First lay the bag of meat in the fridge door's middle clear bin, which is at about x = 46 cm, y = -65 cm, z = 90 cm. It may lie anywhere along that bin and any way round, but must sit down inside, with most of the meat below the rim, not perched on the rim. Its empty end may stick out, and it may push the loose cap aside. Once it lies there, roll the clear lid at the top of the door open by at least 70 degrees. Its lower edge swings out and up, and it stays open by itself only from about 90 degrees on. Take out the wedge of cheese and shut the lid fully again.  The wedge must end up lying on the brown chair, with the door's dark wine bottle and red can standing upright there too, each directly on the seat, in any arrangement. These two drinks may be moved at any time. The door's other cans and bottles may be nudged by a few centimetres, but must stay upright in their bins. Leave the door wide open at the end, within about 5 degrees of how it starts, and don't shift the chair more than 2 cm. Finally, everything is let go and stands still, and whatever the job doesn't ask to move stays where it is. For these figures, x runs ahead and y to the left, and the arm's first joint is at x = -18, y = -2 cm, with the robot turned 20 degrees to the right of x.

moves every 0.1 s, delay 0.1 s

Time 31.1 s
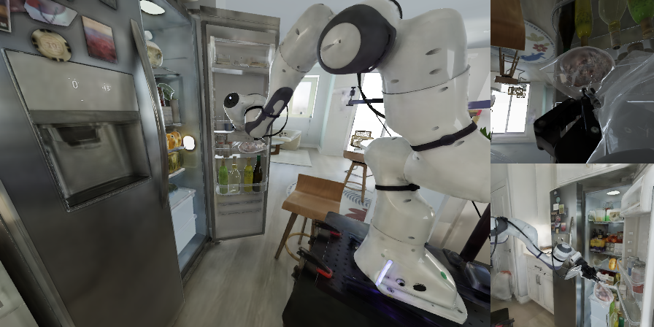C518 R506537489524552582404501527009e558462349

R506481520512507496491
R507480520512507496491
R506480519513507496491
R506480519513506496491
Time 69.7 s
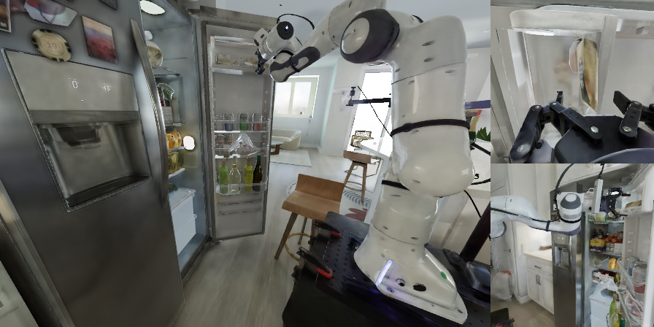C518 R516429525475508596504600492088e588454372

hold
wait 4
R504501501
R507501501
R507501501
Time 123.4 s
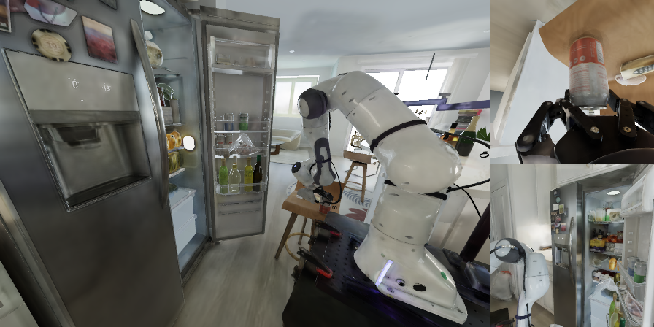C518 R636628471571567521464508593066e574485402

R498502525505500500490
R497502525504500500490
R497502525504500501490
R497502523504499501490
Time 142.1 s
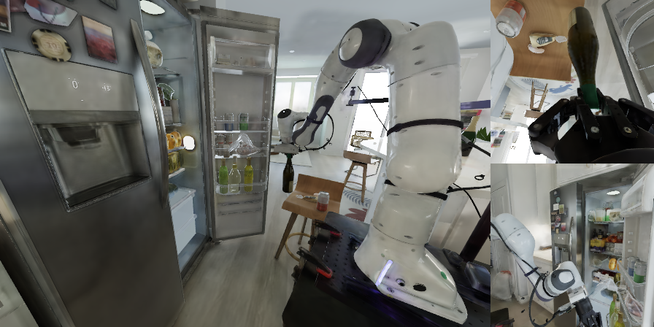C518 R579569501533578554411505546027e591455377

R527491510507515502490
R521489513507512502490
R523493514506512502490
R525498515506512502490
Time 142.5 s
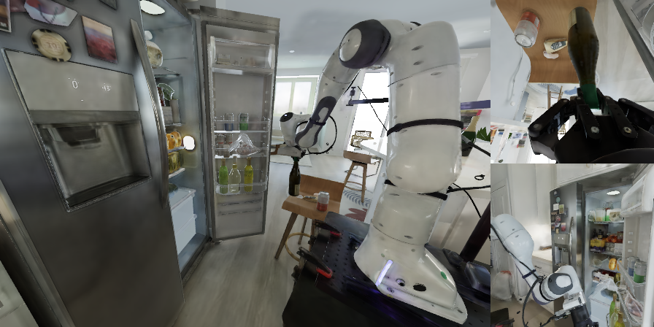C518 R590573497541578548420505560027e592455377

R518495518505510502490
R520499518504509502490
R521502519504509502490
R524505519504509503490
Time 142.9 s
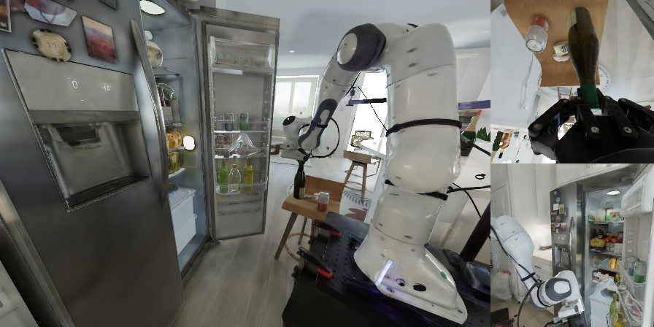C518 R599578495546578542427506568027e592456380

R525507519503508503490
R517502521504506503490
R510503523504504504490
R503502524505502504490
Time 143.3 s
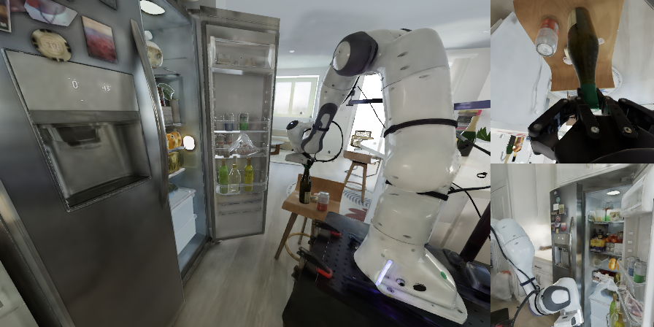C518 R608585493549579537433508573027e591458383

R499500525505501504490
R496500526506501503490
R495499527506500503490e491510511
R494498528506500503490
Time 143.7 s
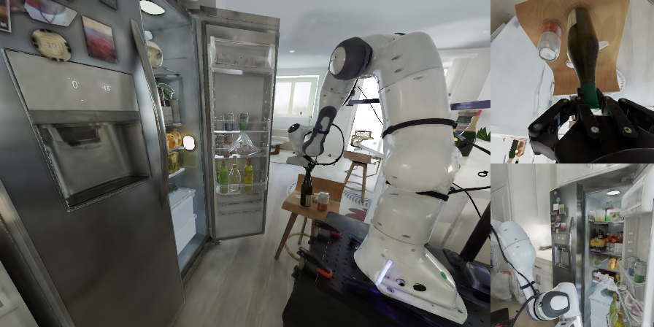C518 R609589492549580535434508574027e591460385

R493496529506499502490
R492492529506499502490
R491494528506499502490
R491496528506499502490
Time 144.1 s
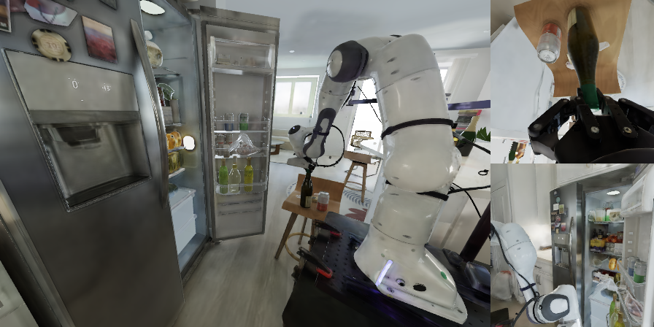C518 R610590492548580535434507575027e590461386

R491499528506499502490
R490501528506499502490
R490501527506499502490
R489501527506499502490
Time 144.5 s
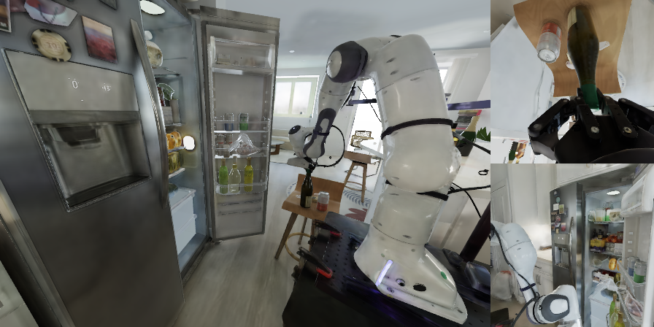C518 R610590493549580535434507575027e589461386

R489501526506499502490
R488501526506499502490
R488501526506499502490
R488501526506499502490
R488501524506499502490
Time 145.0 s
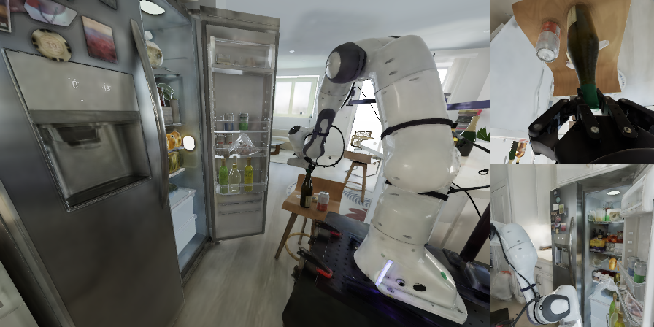C518 R610591495549580536434506575027e589462387

R490501519504499502490
R493501512503499502490
R495500507
R497500504
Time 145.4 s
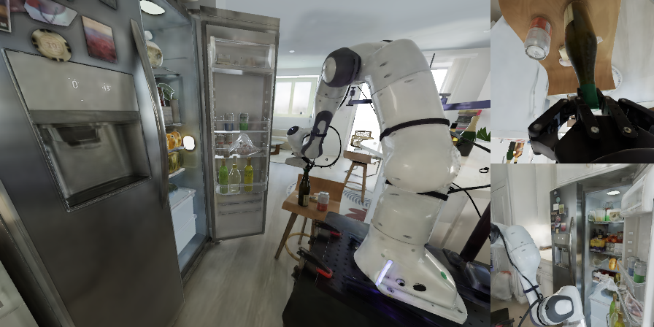C518 R608591499547579539433503574027e587463389

R498500502
hold
hold
hold
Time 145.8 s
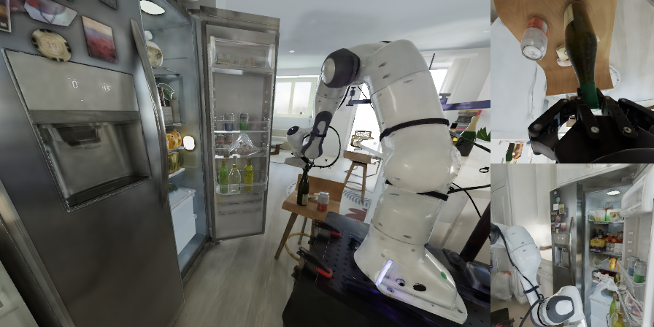C518 R607591500547579540433502574027e587464389

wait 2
R501500499499500500540
R501500499499500500540
R501500498499500500540
R503501496499501499535
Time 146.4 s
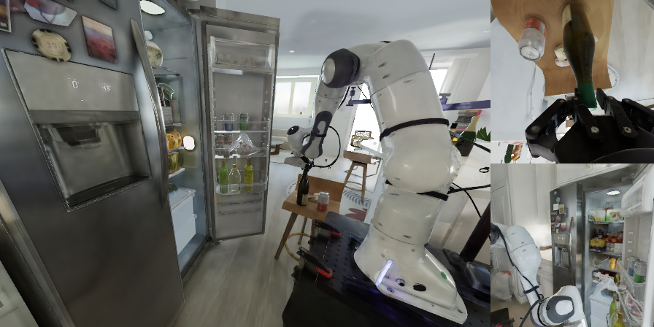C518 R606590501545579541433500574044e587464389

R504502495498501498526
R504502495498501498518
R504501495498501498509
R504501495
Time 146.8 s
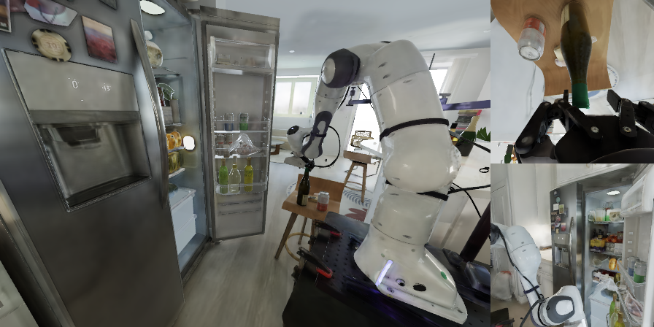C518 R607591500546579541433501574071e587464389

R503501496
R502500497
R501500498
hold
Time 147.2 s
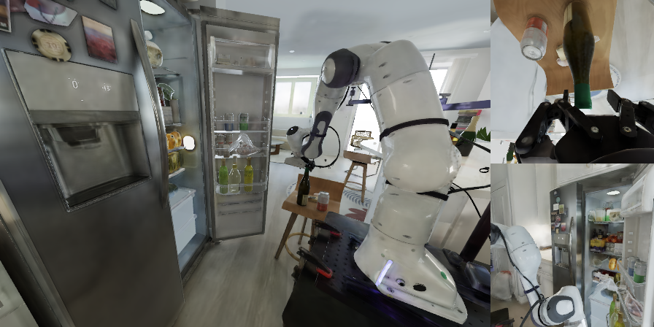C518 R607591500547579540434502575071e587464389

hold
hold
R493491493
R486483487
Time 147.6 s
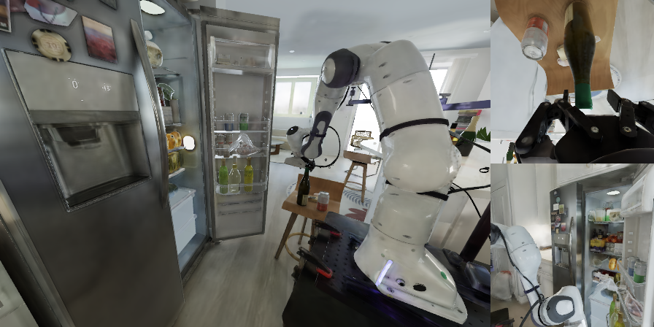C518 R607591500547579539434503575071e587463388

R480474482
R476467477
R476464474
R477464472
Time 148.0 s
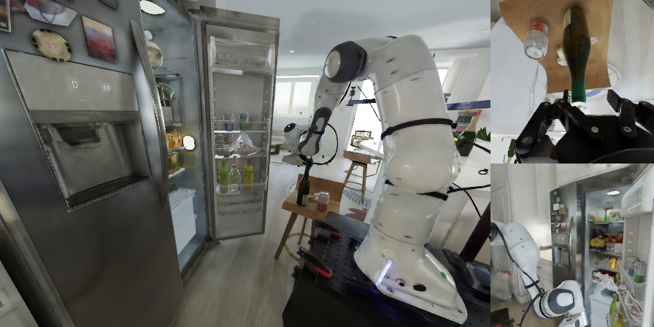C518 R601584497548578540434503575071e588460384

R478465471
R478467471
R485476477
R492485483
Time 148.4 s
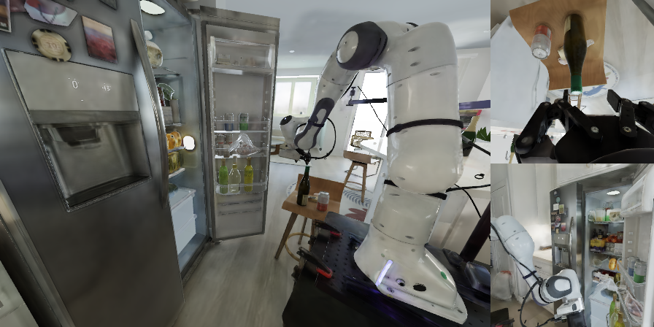C518 R595575491548578540434503575071e591455377

R498493489
R500497492
R500497494
R500497496
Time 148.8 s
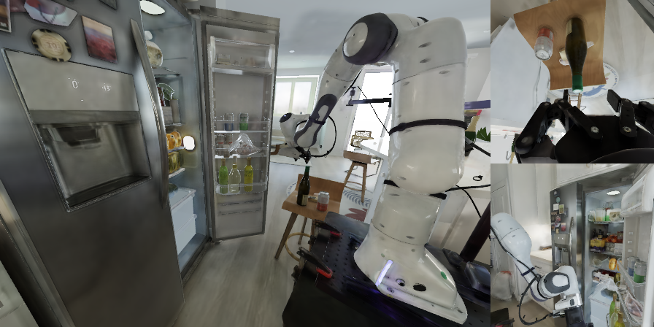C518 R594574489548579539433503575071e593453374

R499497497
R500497499
hold
hold
